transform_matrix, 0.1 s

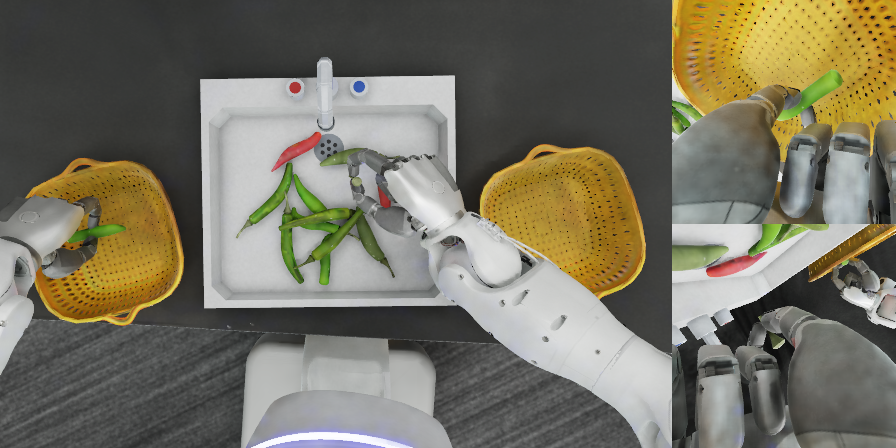R 489 -16 110, 18 77 -61, -98 7 -21, 2, tips -41 -89 189, -40 -97 188, -24 -75 101, -4 -76 95, 16 -83 86. L 403 367 83, -15 -2 -99, 98 14 -15, 9, tips -40 84 194, -40 100 193, -21 73 101, -1 75 98, 17 80 87. Camera 435 -1 856, -2 1 -100, 1 -100 -1
right matrix: 0.123 -0.975 0.184 0.489 -0.630 0.067 0.774 -0.016 -0.767 -0.211 -0.606 0.110; gripper: 0.002; thumb: -0.041 -0.089 0.189; index: -0.040 -0.097 0.188; middle: -0.024 -0.075 0.101; ring: -0.004 -0.076 0.095; little: 0.016 -0.083 0.086
left matrix: -0.142 0.979 -0.146 0.403 0.990 0.141 -0.018 0.367 0.004 -0.147 -0.989 0.083; gripper: 0.009; thumb: -0.040 0.084 0.194; index: -0.040 0.100 0.193; middle: -0.021 0.073 0.101; ring: -0.001 0.075 0.098; little: 0.017 0.080 0.087

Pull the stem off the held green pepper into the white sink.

right matrix: 0.146 -0.966 0.215 0.494 -0.714 0.048 0.699 -0.035 -0.685 -0.255 -0.682 0.112; gripper: 0.001
left matrix: -0.142 0.979 -0.147 0.403 0.990 0.141 -0.017 0.367 0.004 -0.148 -0.989 0.083; thumb: -0.040 0.085 0.193
